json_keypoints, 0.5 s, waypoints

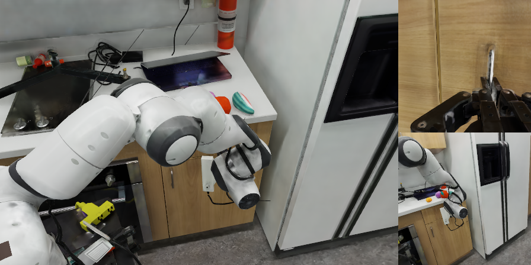R 626 334 89, 21 95 -24, 5 24 97, 9. Camera 174 -439 960, 32 67 -67, 90 -43 0
{"arm": {"points": [601.0, 220.4, 118.2, 625.5, 330.5, 74.9, 627.1, 337.4, 102.9]}}

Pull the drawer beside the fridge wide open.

{"arm": {"points": [579.8, 131.0, 120.4, 604.9, 241.4, 79.3, 606.2, 246.5, 98.8]}}
